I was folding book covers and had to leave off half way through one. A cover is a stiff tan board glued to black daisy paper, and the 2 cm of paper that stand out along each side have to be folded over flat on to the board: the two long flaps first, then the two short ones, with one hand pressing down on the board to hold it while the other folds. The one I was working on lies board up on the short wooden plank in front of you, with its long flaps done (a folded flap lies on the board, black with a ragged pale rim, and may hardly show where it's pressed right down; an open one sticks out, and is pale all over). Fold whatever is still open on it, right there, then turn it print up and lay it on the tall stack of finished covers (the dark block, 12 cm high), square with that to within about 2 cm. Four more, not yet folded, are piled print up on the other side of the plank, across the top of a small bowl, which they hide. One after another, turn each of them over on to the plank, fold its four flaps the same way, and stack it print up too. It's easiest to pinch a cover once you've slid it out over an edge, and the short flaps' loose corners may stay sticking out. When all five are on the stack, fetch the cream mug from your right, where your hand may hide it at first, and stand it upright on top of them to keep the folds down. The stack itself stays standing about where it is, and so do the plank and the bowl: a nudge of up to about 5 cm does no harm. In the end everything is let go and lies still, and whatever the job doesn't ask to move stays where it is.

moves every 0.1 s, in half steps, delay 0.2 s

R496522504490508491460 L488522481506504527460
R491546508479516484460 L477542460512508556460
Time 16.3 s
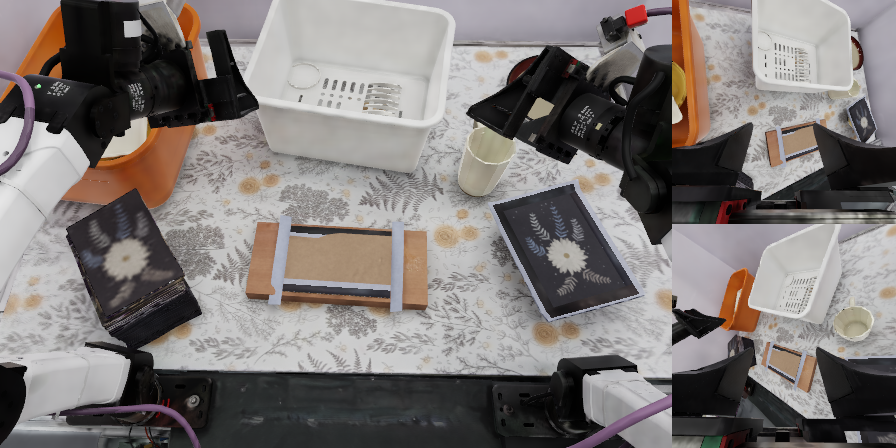C561 R552619354450535579576562520092 L464625366540556573590462480092

R469568507470516473460 L475558432519518578460
R454578507467516468486 L482556412524528591471
R444570506470514465491 L483552407525532592476
R442558507473514465500 L484550410526532591488
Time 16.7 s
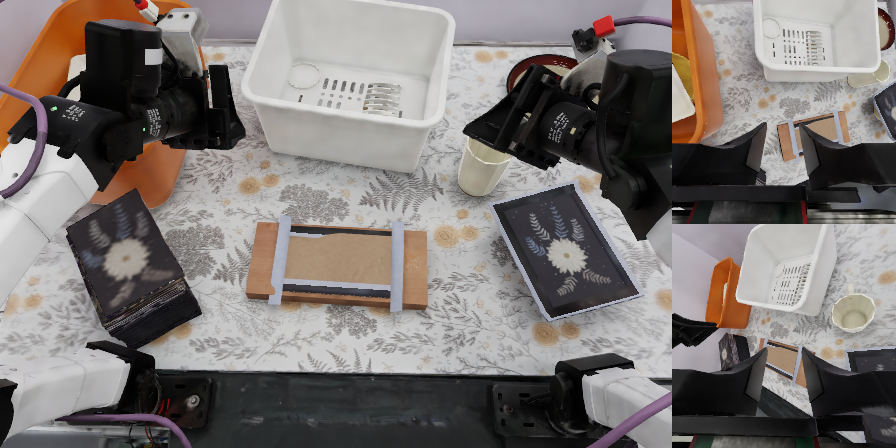C561 R546630354456551574582556510041 L464633357530562572595488471038

R442552507477514466500 L487552416526534588500
R441550509480514469500 L487552419527534583500
R442552507483514468500 L486550423529536579500
R444552506484514467500 L485546427530536575500
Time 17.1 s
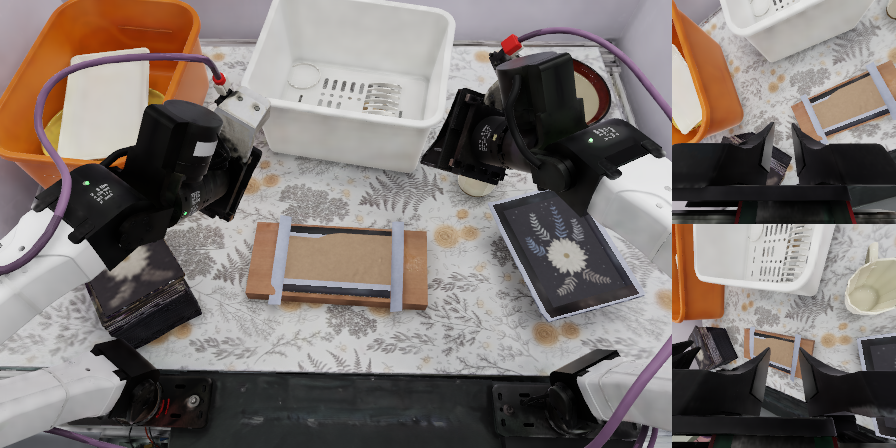C561 R534642353466570563591542502040 L467643340522565573582528450026

R445548507488514468500 L483544432530538572500
R447546506491514468500 L484542434532538569500
R448548504493514469500 L485542436534540568500
R448546502494514468500 L487544437535542563500
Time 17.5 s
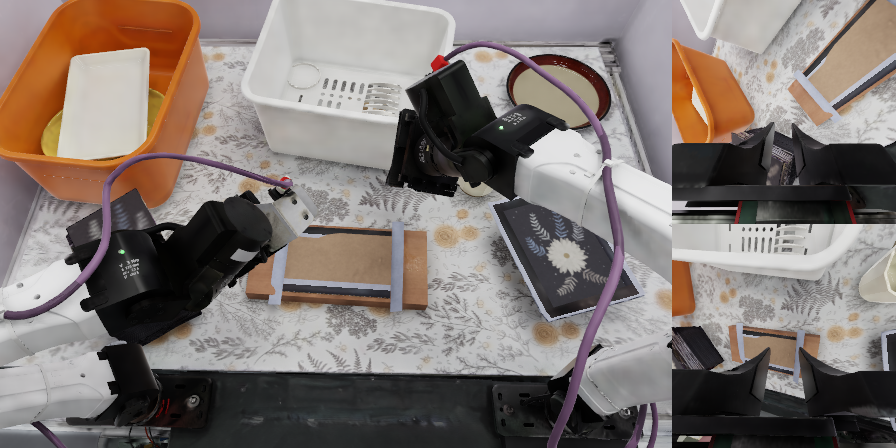C561 R523654352479581556597526498040 L469652326521563575552558437026

R448548502494512468500 L488542438536544559500
R448550499493512469500 L488540441537546552500
R448552502494510473500 L493542442537548549500
R448552504493510475500 L494542444535550545500
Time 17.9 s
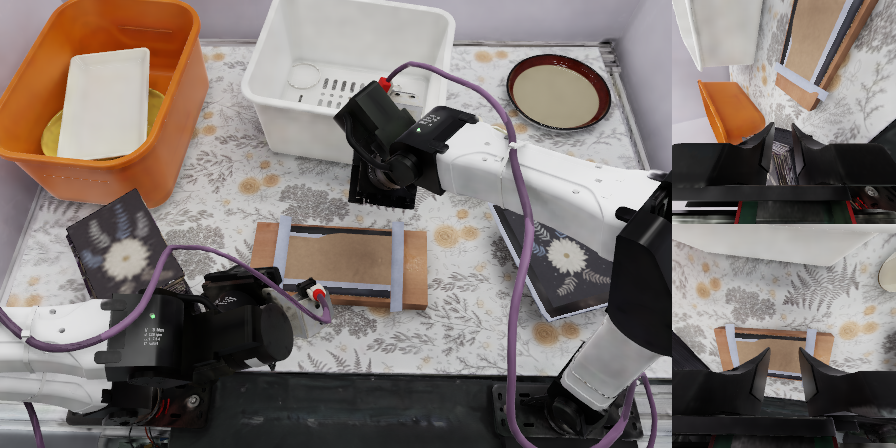C561 R513664350493586550599511495040 L471661313527560576513576436026

R455546508498508482500 L500538455530542529500
R461540511501506487500 L504534466522532517500
R482532508504504493500 L505528486513516504500
R492524509505502497500 L508524497508504494500
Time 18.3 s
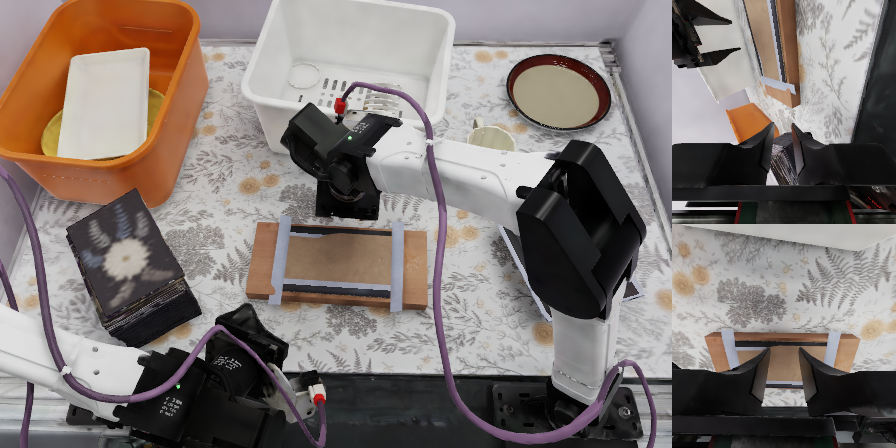C561 R504675350502589546600501494040 L471670303535558574477582447026

R495512512508502500500 L506516503507500493500
R498508511507502501500 L504512504507498495500
R505512507505502497500 L500506506508498500500
R507512504503502494500 L496504507510498501500
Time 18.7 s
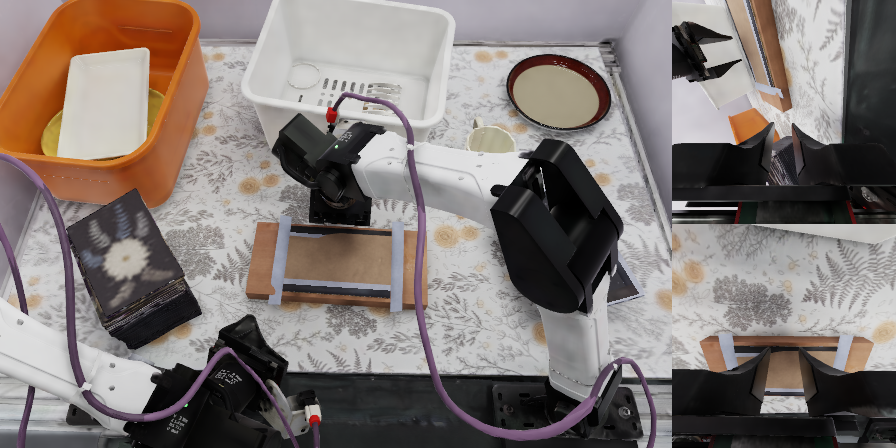C561 R503678351501589546600502494040 L471675302537557573476582448026

R507510504503502494500 L495500509508498500500
R507510504503502494500 L495496509507498498500
R507508504503502494500 L499492507508500497500
R507508504503502494500 L499490507508500497500
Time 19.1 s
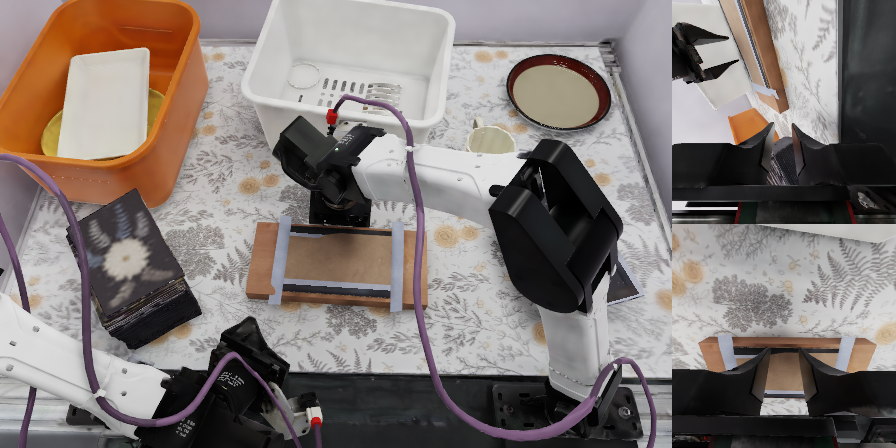C561 R503678351501589546600502494040 L471677302536558573475582448026

R507508504503502494500 L496490507507500498500
R507508504503502494500 L496490507508500500500
R507506504504502496500 L497490506508500500500
R506502503 L497492506507500501500
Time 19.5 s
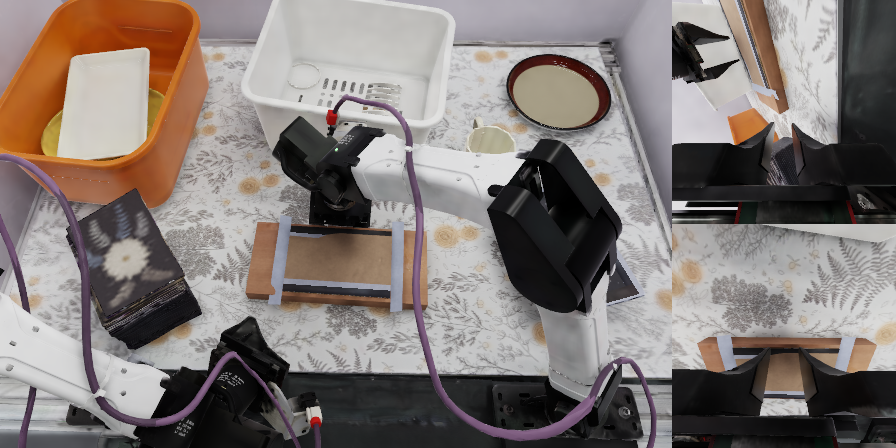C561 R503679351502589546600501494040 L471676303537557574476582448026

L496496504
L495498503
R499496499 L496500502
R499496499
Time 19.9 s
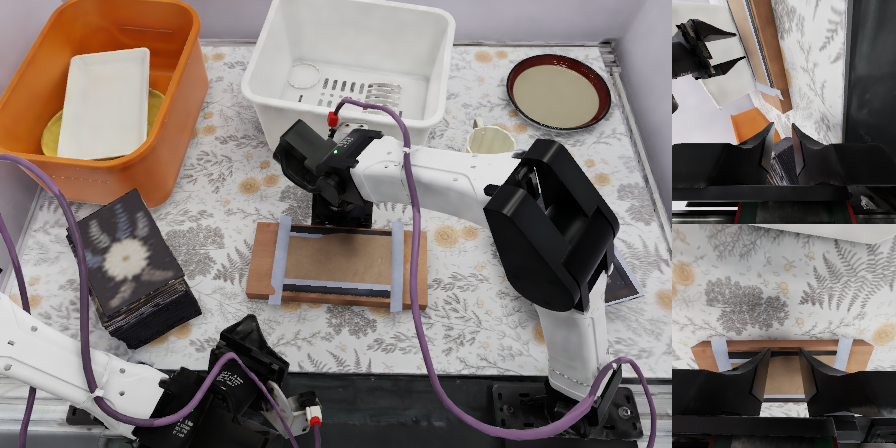C561 R504680351504588547600499493040 L471675303537554575477584451026

R497498497
R499496499
R499496499
hold
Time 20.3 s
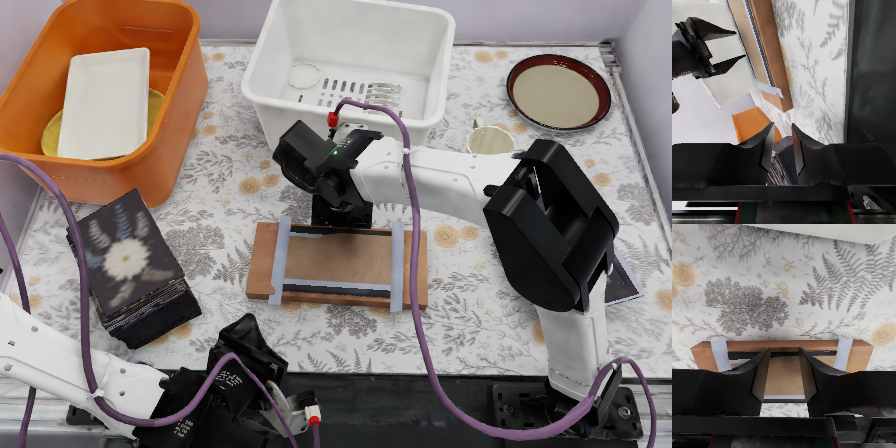C561 R504680351504588547600499493040 L471675303536554576476584451026

R500496500
R497496503
R497498503
R497500503
R499504501
R499504501
R500504500
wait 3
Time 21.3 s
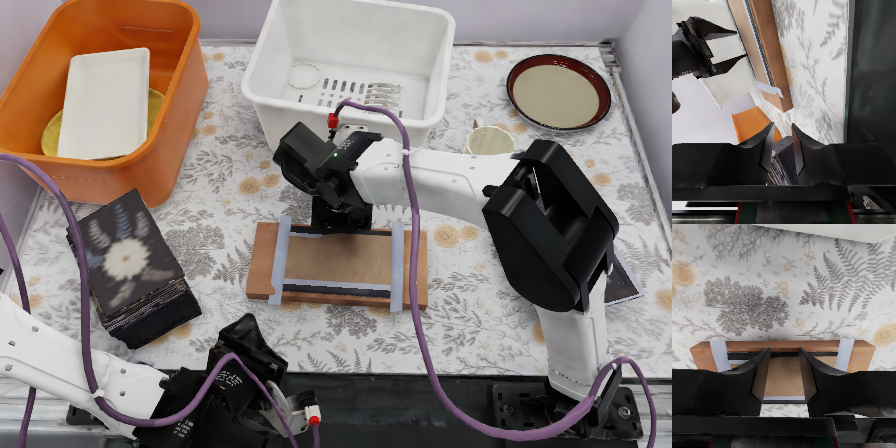C561 R504680351504588547600499493040 L471675303536554576476584451026

R496496496501500501500
R491490492503502505500
R489484485505502507500
R490476478505502507500
R491476465502502507500
R493478459
R499482459500502503500
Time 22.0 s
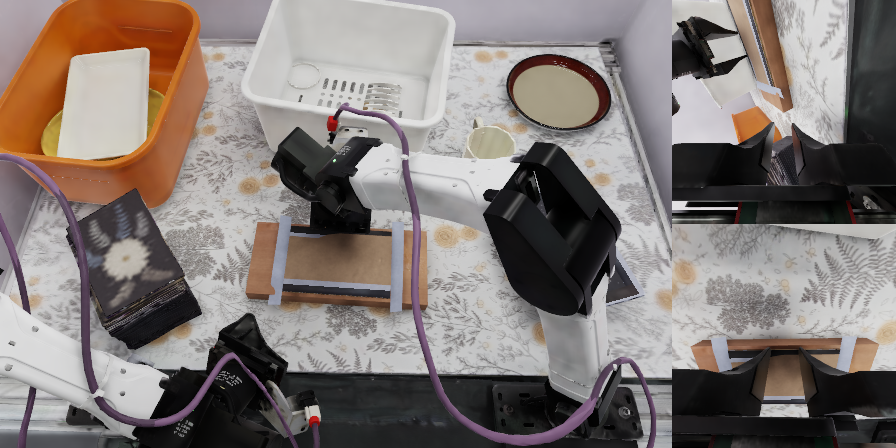C561 R503680349503587549600500492040 L471675303536554576476584451026

R503484460500500500500
R507480471
R512478478498500496500
R517472496497500495500
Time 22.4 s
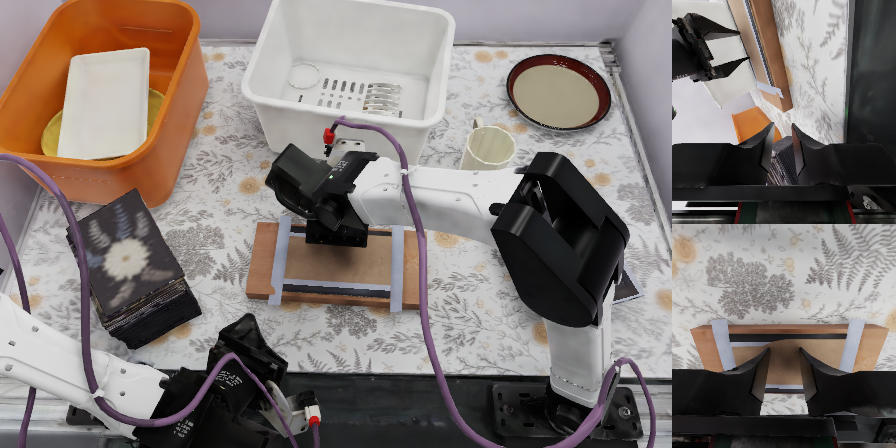C561 R501680342502587548600501493040 L471675303536554576476584451026

R520468510495500493500
R516460512497502495500
R508452509499504499500
R499456483500502500500
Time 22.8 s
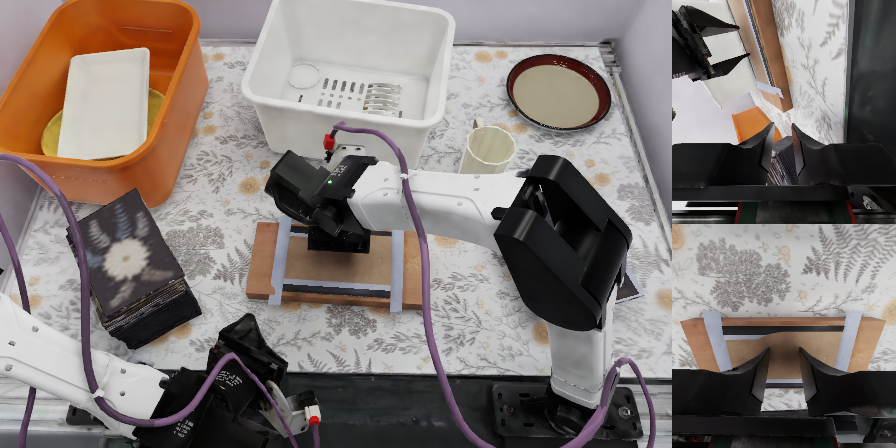C561 R503679341504588547600498493040 L471675303536554576476584451026

R496464453500500503500
R496468459
R498470469
R506478487
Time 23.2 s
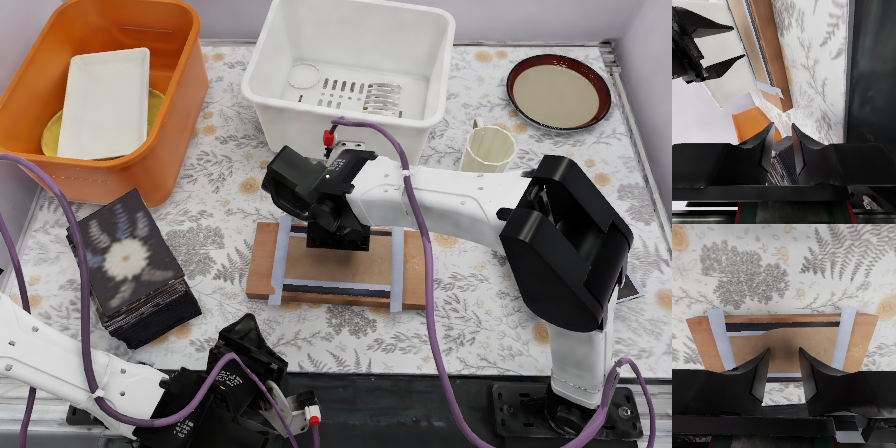C561 R502676338504588547600499494040 L471675303536554576476584451026

R513486498
R515490498
R516488501
R514488499
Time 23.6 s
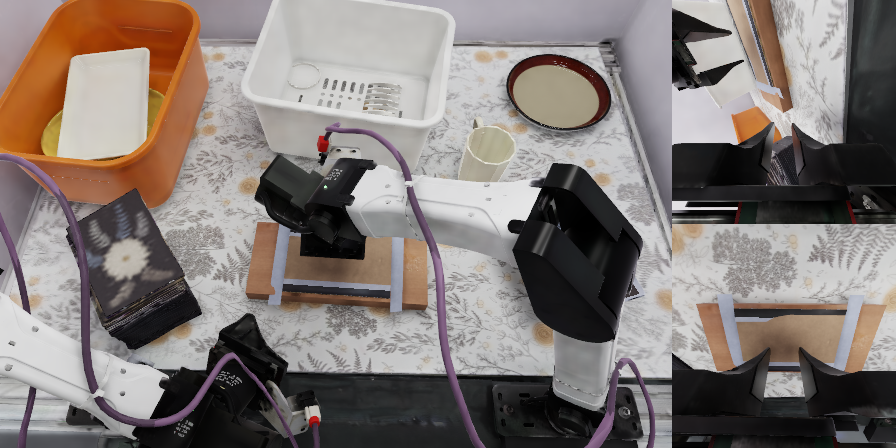C561 R500675336502588547600501494040 L471675303536555575476584451026

R510488501
R507492504
R504498504
R502502504
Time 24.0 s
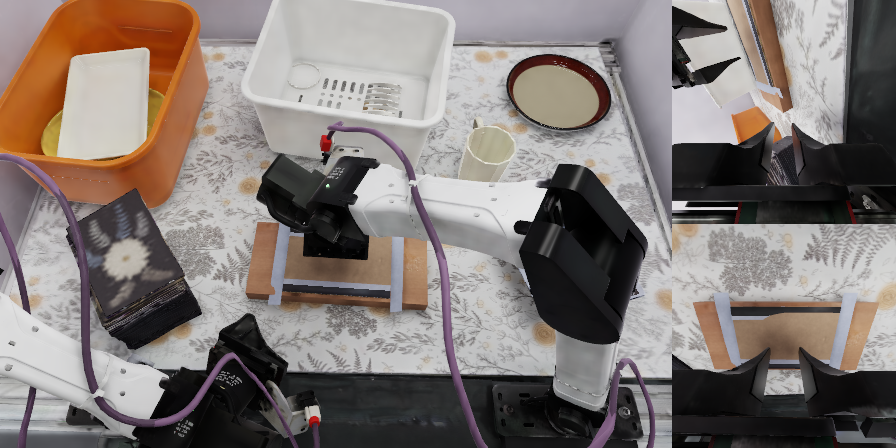C561 R502673335503588547600500494040 L471675303536555575476584451026

hold
hold
hold
R492506533499494501500
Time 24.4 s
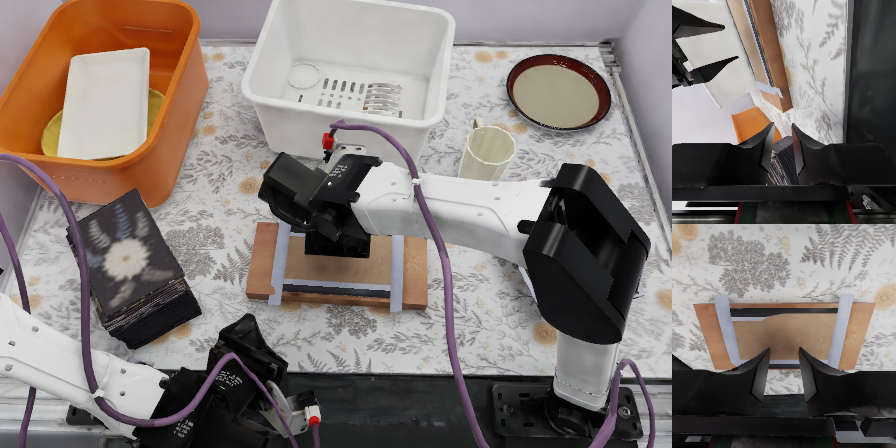C561 R503673336503588547600500493040 L471675303536555575476584451026

R482512565497490503500
R482514589499492504500
R472520598499492507500
R471528571499492507500
R471532547499492507500
R473532521497492506500
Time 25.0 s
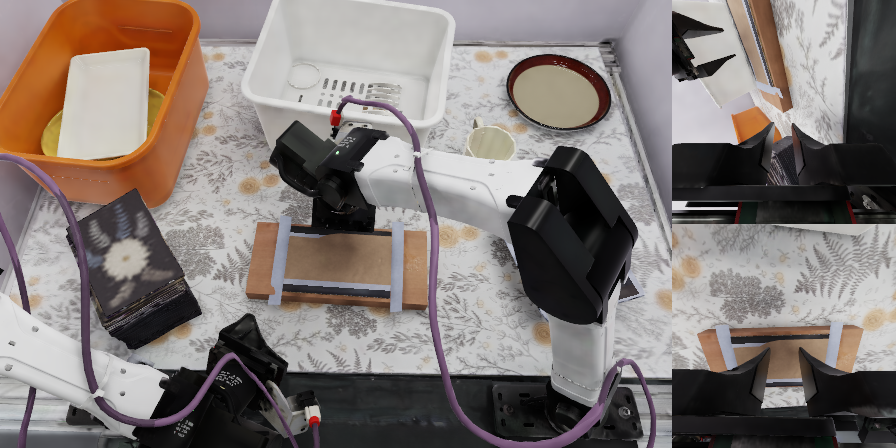C561 R505675349506588548600499490040 L471675303536555575476584451026

R474532509497494506500
R477532501496494504500
R483536498495494503500
R484536497493494502500
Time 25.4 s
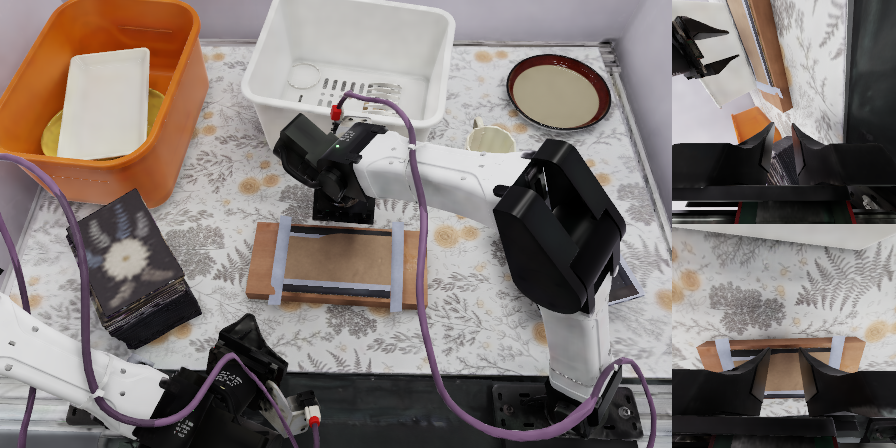C561 R505676352505587548600499491040 L471675303536555575476584451026

R486536495493494502500
R486532495493494502500
R486530495493494502500
R486528495493494502500
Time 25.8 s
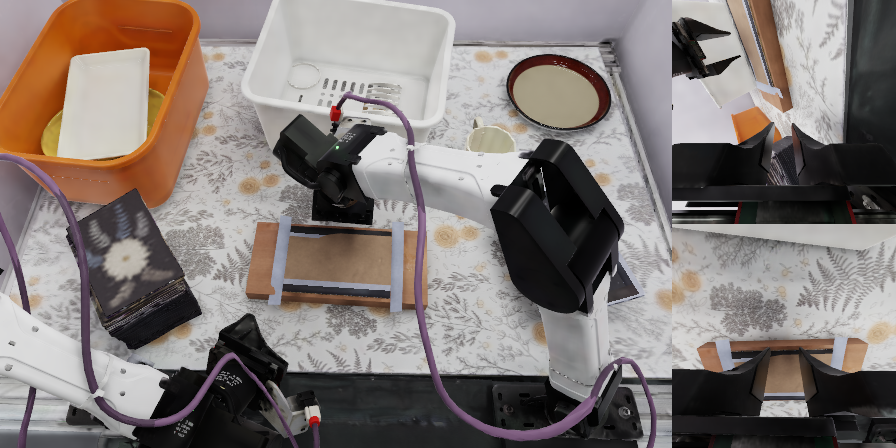C561 R504677352505587548600500491040 L471675303536555575476584451026

R486528495493494502500
R488526495494494500500
R490516496
R494506497
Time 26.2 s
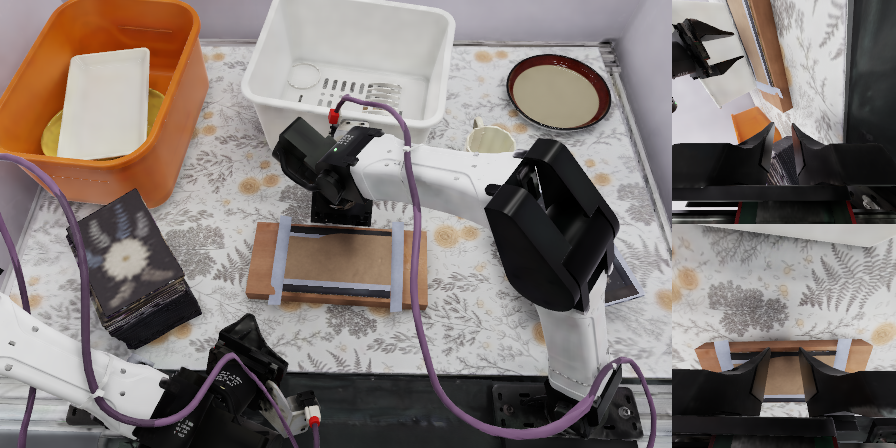C561 R504680352504588547600499492040 L471675303536555575476584451026

R496498499
hold
hold
hold
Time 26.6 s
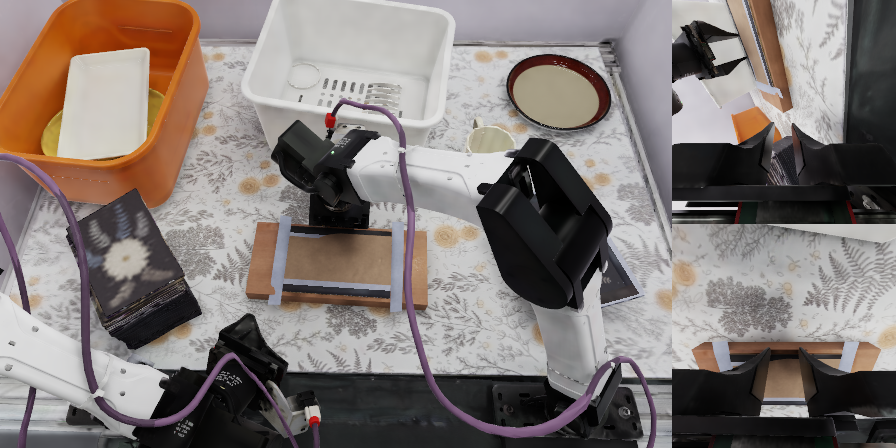C561 R503681352503589546600500493040 L471675303536555575476584451026

R497506497501502501500
R494514495
R492502488504504504500
R492492482506504505500
R493494469506504505500
R493494456503504505500
R494496444499504501500
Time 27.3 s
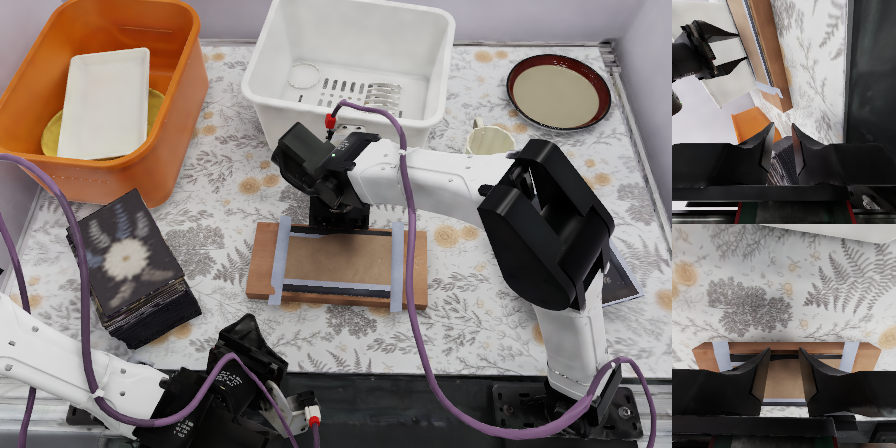C561 R503681351503587548600501493040 L471675303536555575476584451026

R498496436
R504494445493502496500
R514492454491500495500
R518478473490500493500
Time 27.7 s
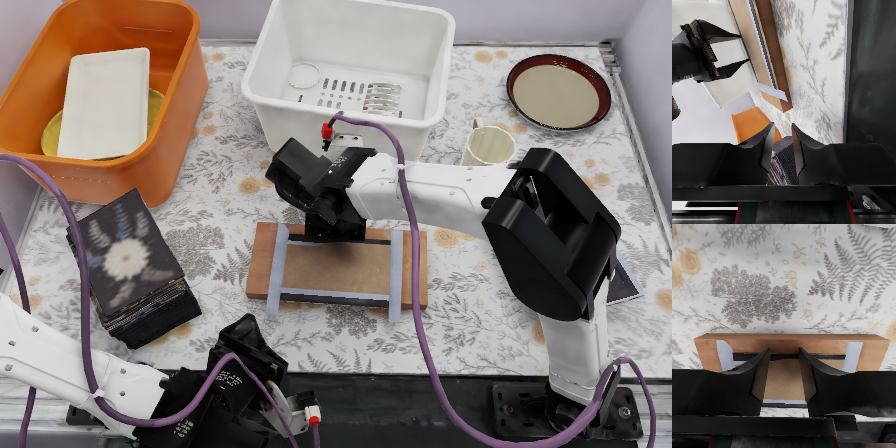C561 R501681346502586550600502494040 L471675303536555575476584451026

R522466485490500493500
R519456485490504496500
R512446487493506499500
R497444468499504504500
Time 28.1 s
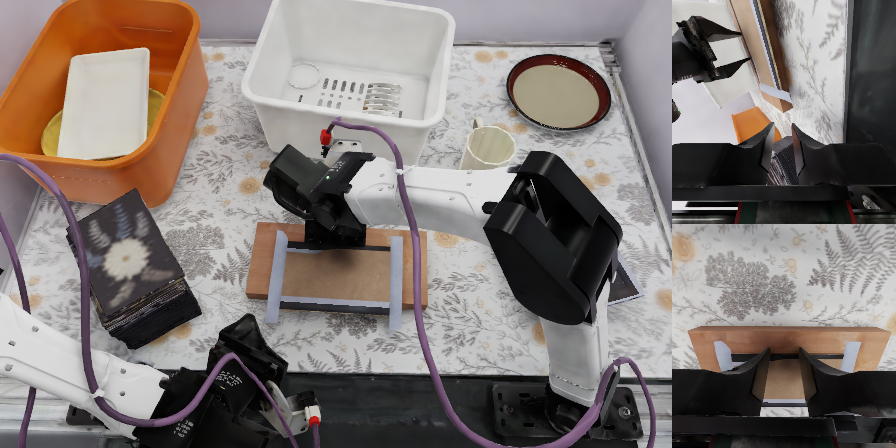C561 R502681343504588546600498494040 L471675303536555575476584451026

R487446445502500507500
R487452451503500508500
R491458462503502508500
R502470483502504504500
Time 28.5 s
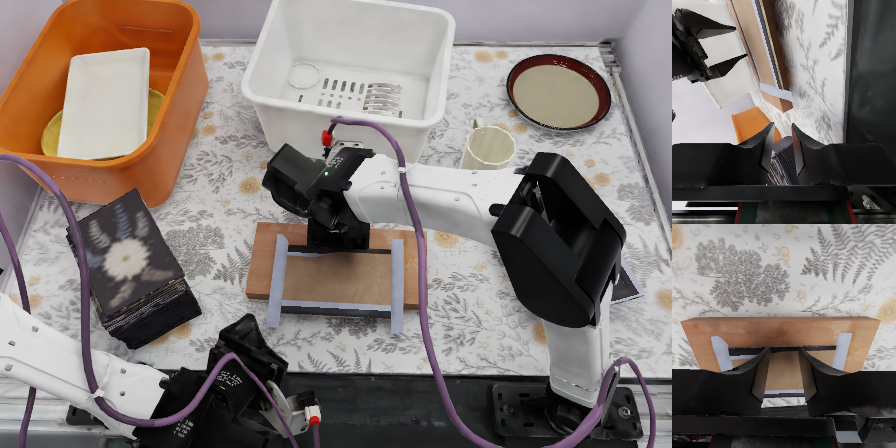C561 R501677338504589545600498496040 L471675303536555575476584451026

R511480494501506501500
R512482495500506500500
R511482497501506501500
R510482498
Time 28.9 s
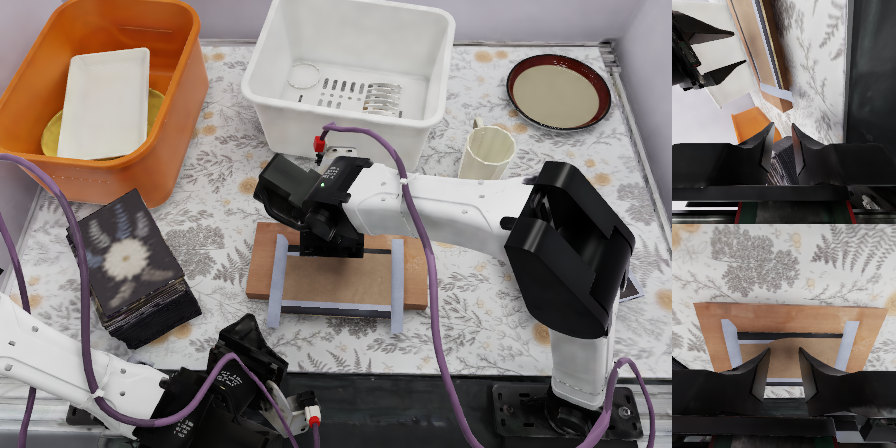C561 R500676336502589546600500496040 L471675303536555575476584451026

R506482500
R504488501
R503498503
R503504503
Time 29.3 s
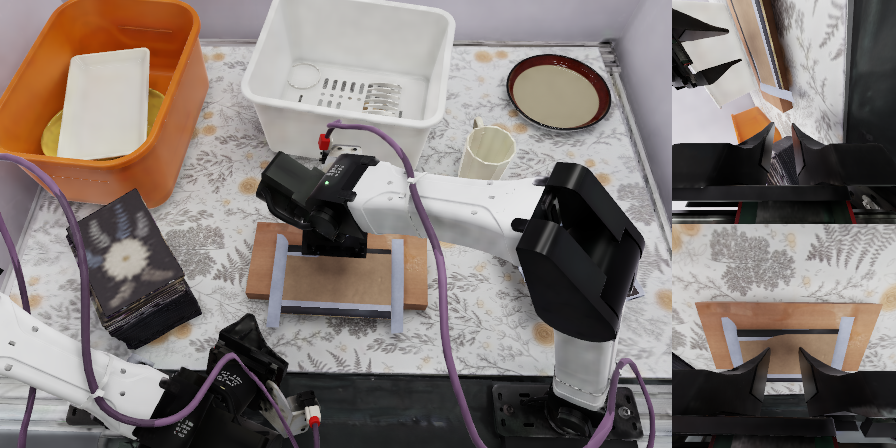C561 R501673336502589546600501494040 L471675303536555575476584451026

R503504503
R503504503
R503504503
R500504503
R500502503
R500502503
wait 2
R496510480492496503500 L532512491497514495500
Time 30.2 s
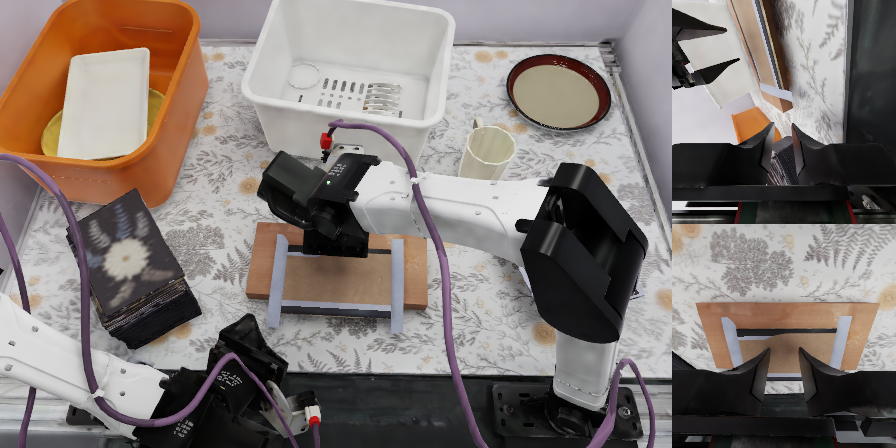C561 R501673336502589546600501494040 L471675303536555575476584451026

R495514458485494508500 L564524482495530488500
R504534463479494505500 L565538496495532490500
R503542476475494504500 L543552517500526500500
R494528492482496508500 L528536541504516504500
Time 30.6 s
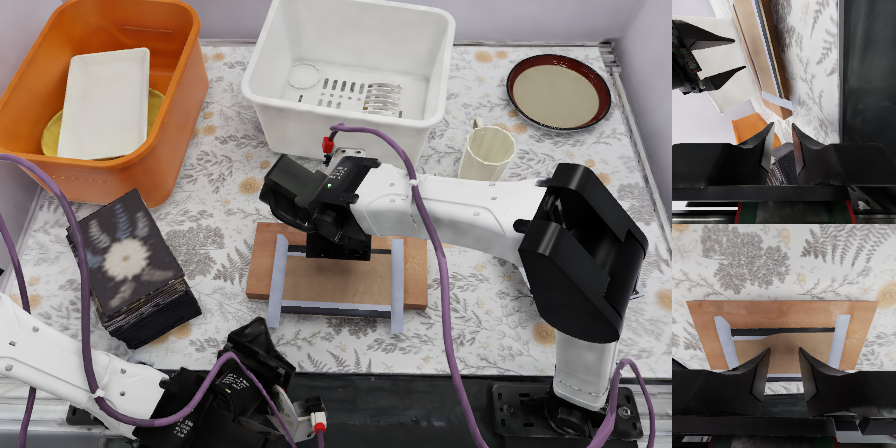C561 R504677333505590543600497494040 L477677301546554571476584451026

R489522501488498508500 L527518554506512503500
R491522498492498506500 L520504553504508501500
R491522492493496505500 L515502549503504500500
R492524491493496502500 L502506537501502501500
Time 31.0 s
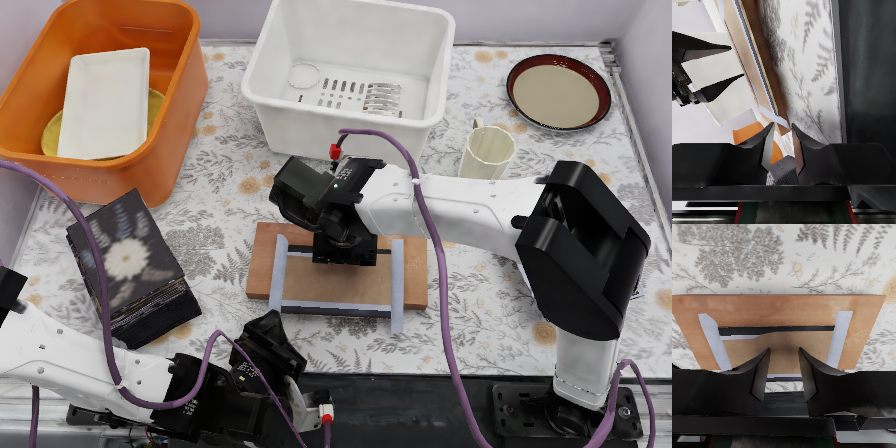C561 R505678333503592539600499494040 L479682309545554571473584453026

R492524491493496502500 L489514530500498506500
R490520491493496502500 L484516518500500506500
R490520491493496502500 L486516509
R490518491493496502500 L487514502
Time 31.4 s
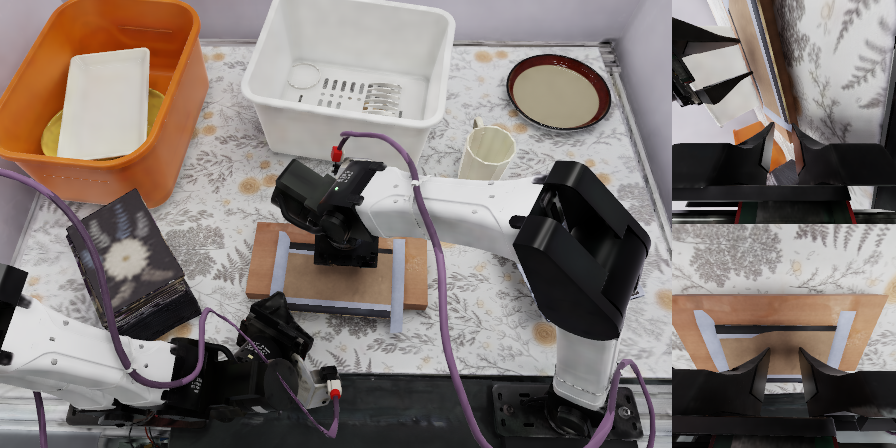C561 R505680333503592539600499494040 L480681315543554573474584453026

R490516491493496502500 L487514502
R490516491493496502500 L486514504
R490516491493496502500 L485514502
R491516492495496503500 L487512502
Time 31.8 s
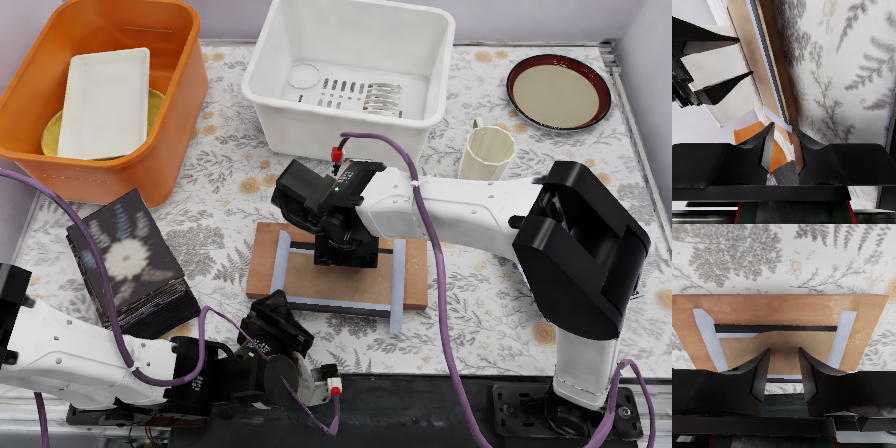C561 R505680333504592539600499494040 L480681315544553572474585453026

R493510493495496503500 L494506500
R494506495
R494506495
R498506496
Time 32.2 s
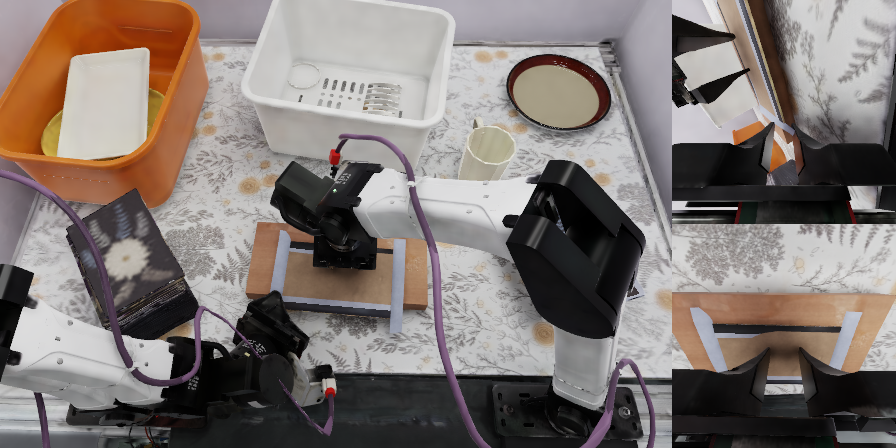C561 R504681332502593537600500495040 L479683315543554572472584453026

R498506496
R500504497
R500504497
R500504497
R500504497
R500504497
R500504497
R500504497
R500504497
R500504497
R496512502500500500500 L496498510500490503500
R492520506500500503500 L493494520502480504500
R493524505 L492482517502482507500
R495530503 L501462511502488504500
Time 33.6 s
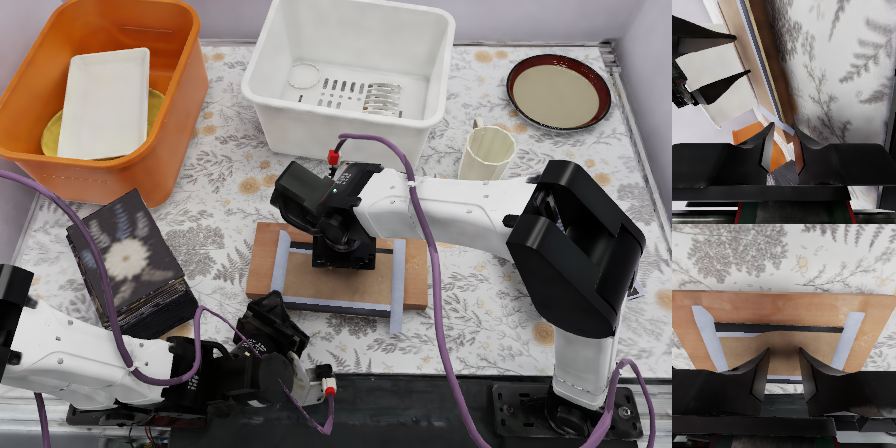C561 R504681332502593537600500496040 L477684316541555573472583452026

R496528502500500500500 L516444506501494496500
R496528502 L524436506502498491500
R496530502 L544448510502500489500
R496532502 L567454515503502484500
